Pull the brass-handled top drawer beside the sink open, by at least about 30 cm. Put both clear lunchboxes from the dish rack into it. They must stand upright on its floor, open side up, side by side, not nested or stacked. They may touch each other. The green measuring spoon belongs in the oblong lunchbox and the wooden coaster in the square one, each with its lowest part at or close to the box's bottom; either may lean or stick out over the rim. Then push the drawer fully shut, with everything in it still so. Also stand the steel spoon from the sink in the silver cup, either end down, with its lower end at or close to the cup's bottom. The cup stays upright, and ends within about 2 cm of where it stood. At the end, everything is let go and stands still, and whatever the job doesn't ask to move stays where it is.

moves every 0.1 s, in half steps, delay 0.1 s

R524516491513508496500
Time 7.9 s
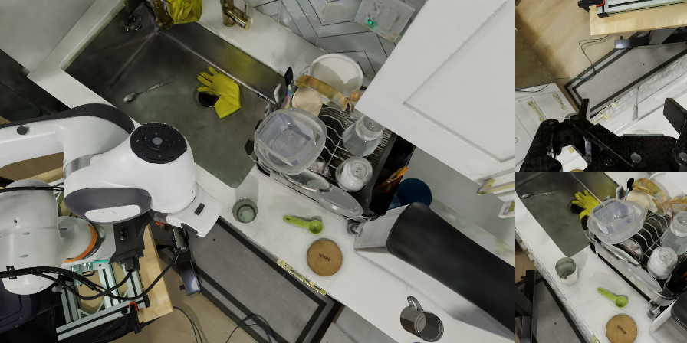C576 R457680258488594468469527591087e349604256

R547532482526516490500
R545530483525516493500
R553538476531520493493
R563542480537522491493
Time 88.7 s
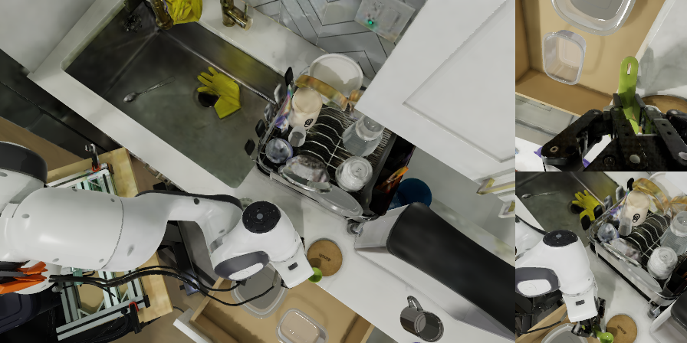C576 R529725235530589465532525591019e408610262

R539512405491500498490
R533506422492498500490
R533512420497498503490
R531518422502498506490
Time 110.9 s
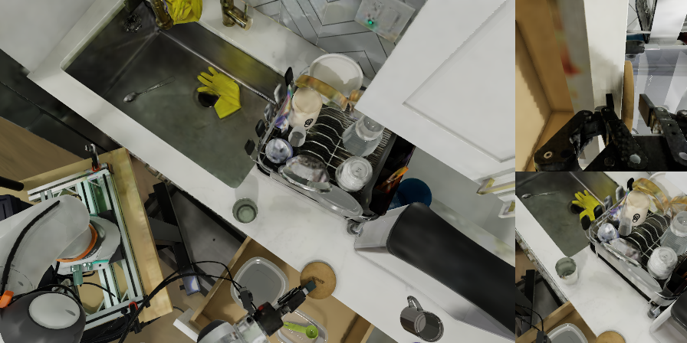C576 R537731229581511557508401507034e412632211

R498498501500500500466
R498498501500500500481
R496508499501502502489
R496508501501502502489
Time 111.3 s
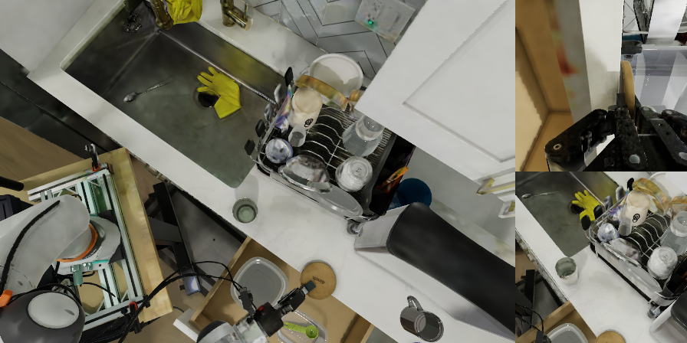C576 R537730229581510558508401506011e412631211

R496508501501502502489
R496508501
R496508501
R498508501
R498508501
R468486484
R439466468499502504490
R415454466490506515490
R402442472480508523490
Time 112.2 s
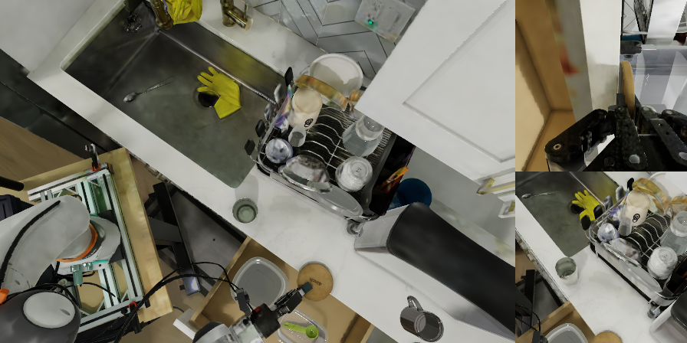C576 R532729225582513556510401507011e409627215

R422442489480506523490
R427440507473506529490
R429444514468508532490
R430462516465508537490
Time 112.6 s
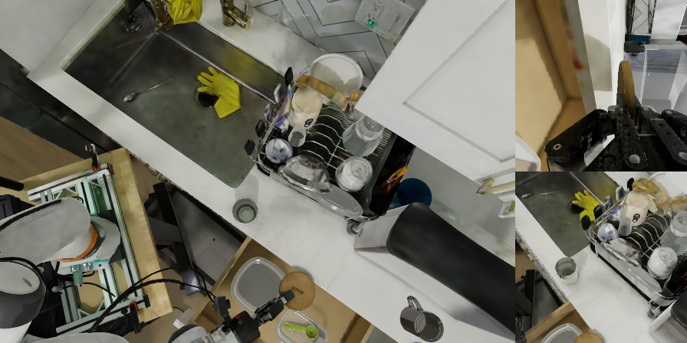C576 R520724222581531550525405518011e401614228

R430474516464508540490
R436506515467504543490
R443532511469500544490
R461558503476496538490
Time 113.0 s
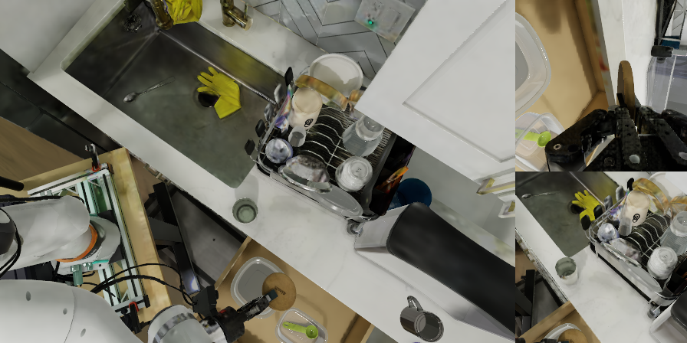C576 R507726223572558538547419534011e395606244

R479574500485494534490
R491584496490492530490
R506564498495494520490
R516572497497492518490
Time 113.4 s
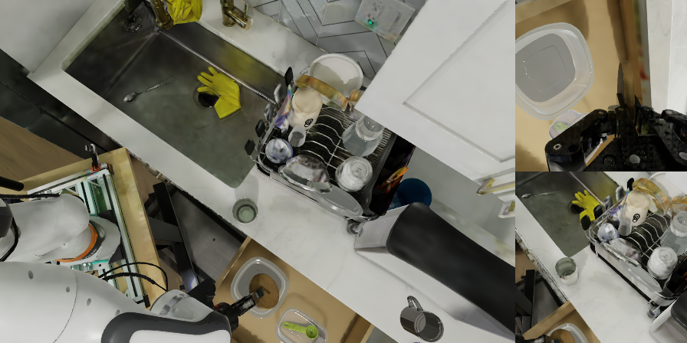C576 R500737222559574532560433542011e396606246

R522578496497492518490
R523588493498492521490
R529574494501494516490
R535576498501496510490
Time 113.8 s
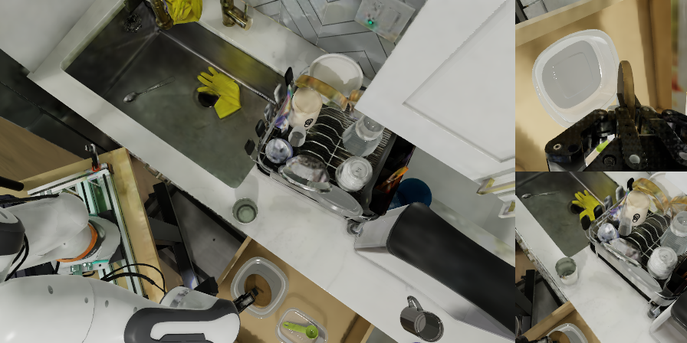C576 R497748221549581531566442547011e401609240

R538574501502498506490
R537572506
R537566506502496501490
R537550504502494499490
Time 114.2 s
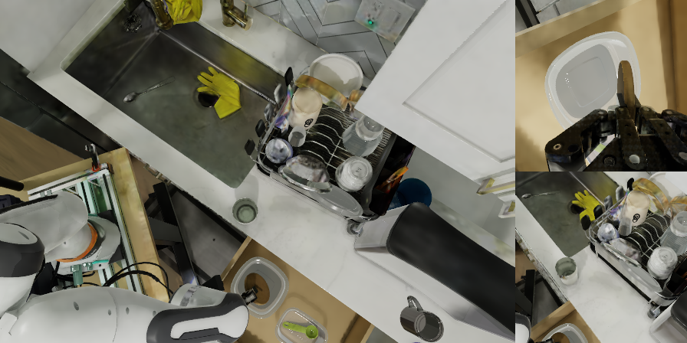C576 R497758221545584530570445546011e406614234

R538542503501494498490
R538536501501494496490
R537532504500494494490
R537530504500494494490
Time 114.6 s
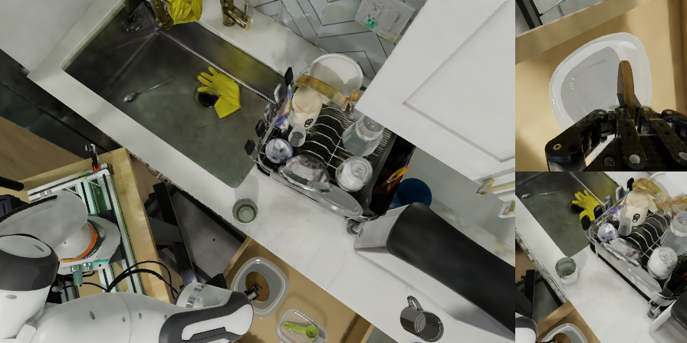C576 R497763222544584531570446547011e409617230

R537528504502496493490
R537528506502498493490
R537526506502498493490
R537524506502498493490
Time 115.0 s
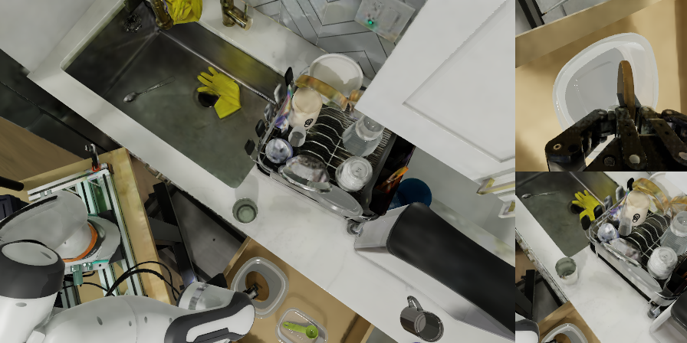C576 R497766222543585531570447548011e411619228

R539518505502498493490
R539512505502498493490
R539508505502498493490
R537506504502498493490
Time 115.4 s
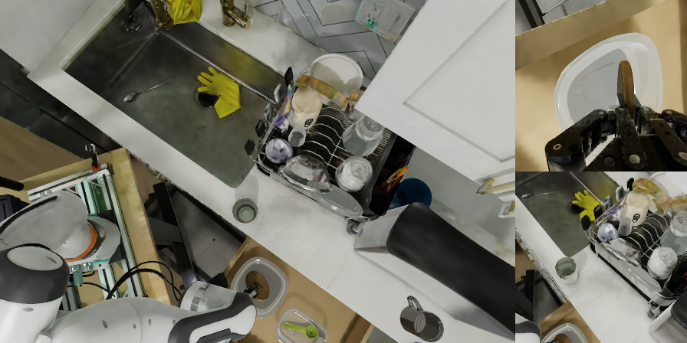C576 R497767222543585531570447548011e412620227

R535506504502498493490
R535506504502498493490
R530508504502500493490
R521508502
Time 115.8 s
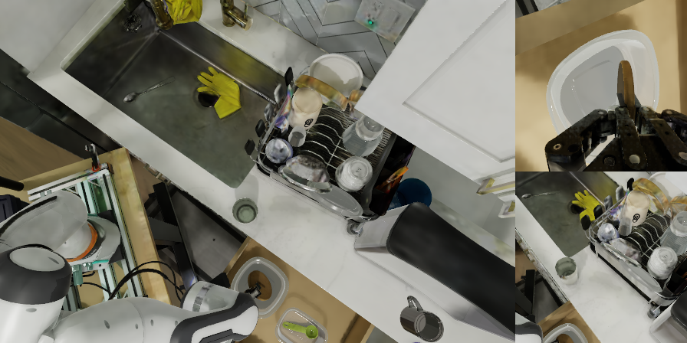C576 R500767222545584532568445548011e413621226

R511506501
hold
hold
R498494499
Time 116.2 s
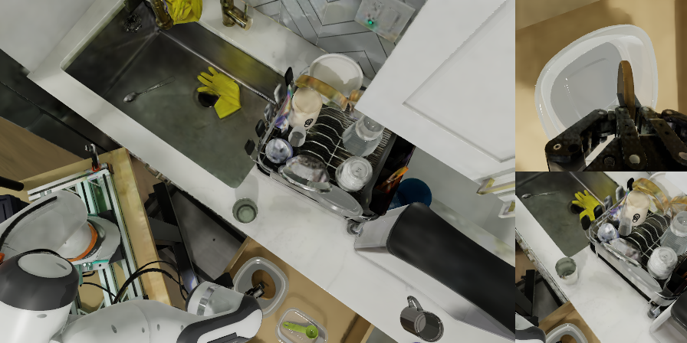C576 R502769223546583532568444547011e414623225

R496492499
R496492501
R496494501
R496492501
R496492501
R496492501
R496494501
R496494501
R495496504
R493498504
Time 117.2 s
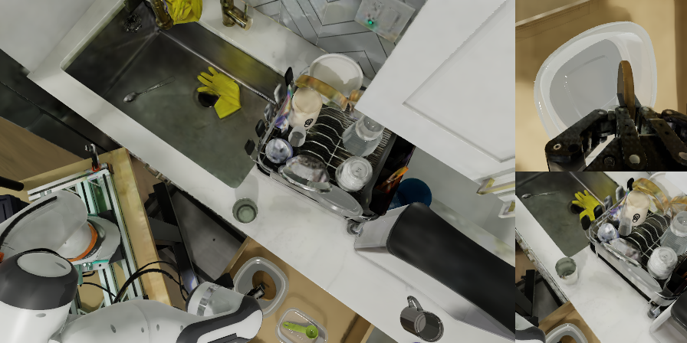C576 R502768222546583532568444548011e414623225

R493500504
R497500503
hold
hold
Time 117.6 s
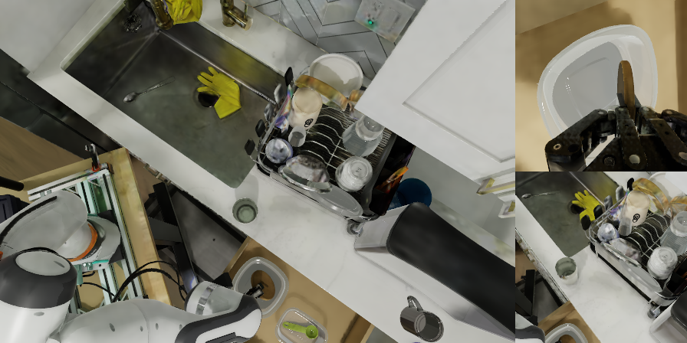C576 R501768222546583532568444548011e414622225

hold
R502502501502500499517
R500506500502500501517
R500506500496500509517
